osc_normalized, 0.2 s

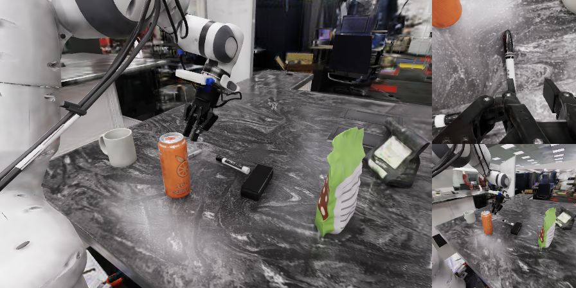R 475 166 71, -56 8 -83, 13 99 1, 38. Camera 15 -350 397, 66 59 -47, 65 -76 -3

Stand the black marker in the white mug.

[0.000, 0.000, 0.000, -0.001, 0.002, -0.004, 0.13]
